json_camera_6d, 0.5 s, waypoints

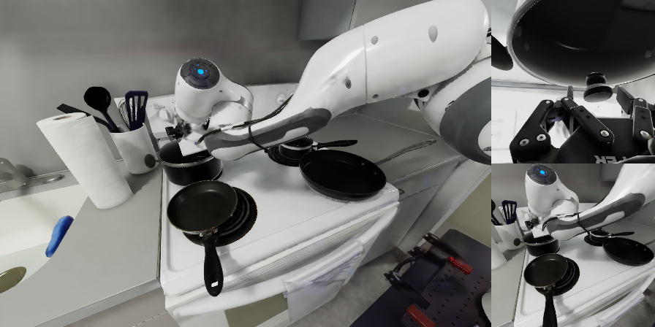R -215 -98 618, -38 20 90, -85 31 -43, 67. Camera 407, -4 -84 -55
{"arm": {"position": [-0.215, -0.098, 0.618], "rotation": [0.369, 0.928, -0.051, -0.847, 0.313, -0.430], "gripper": 0.067}}

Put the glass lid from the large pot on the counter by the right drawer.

{"arm": {"position": [-0.215, -0.098, 0.619], "rotation": [0.369, 0.928, -0.053, -0.845, 0.311, -0.436], "gripper": 0.027}}
